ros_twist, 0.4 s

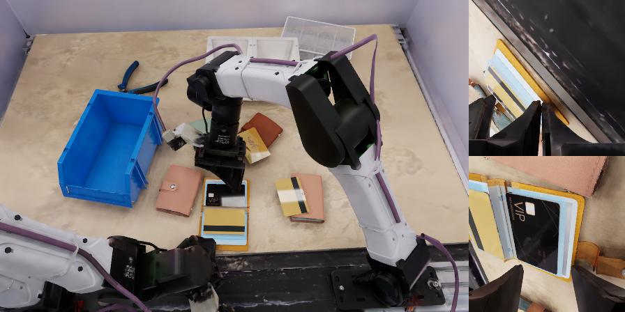R 235 -28 29, -45 15 -88, 88 -6 -47, 48. L 92 24 16, 32 -57 -76, -37 66 -65, 0. Camera -119 -15 702, 53 -2 -85, -4 -100 0

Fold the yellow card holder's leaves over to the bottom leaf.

right_twist: {linear: {x: -0.019, y: 0.000, z: -0.012}, angular: {x: 0.00, y: 0.00, z: 0.00}}
right_gripper: {position: 0.048}
left_twist: {linear: {x: 0.000, y: 0.000, z: 0.000}, angular: {x: 0.00, y: 0.00, z: 0.00}}
left_gripper: {position: 0.000}
